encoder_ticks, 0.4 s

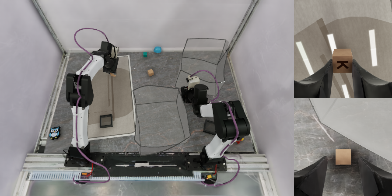R joints 8 97 32 33 -6 -4, 394 -233 26, 82 22 -52, 26 -97 -1, 54. L joints -9 134 114 -41 1 1, 533 222 41, 46 -9 -88, -18 -98 1, 29. Camera -167 -24 966, 49 2 -87, 3 -100 -1
2135,3154,2416,2426,1981,2003,54,1950,3576,3341,1581,2059,2064,29

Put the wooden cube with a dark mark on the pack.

2135,3154,2416,2426,1981,2003,55,1946,3579,3331,1600,2045,2049,0
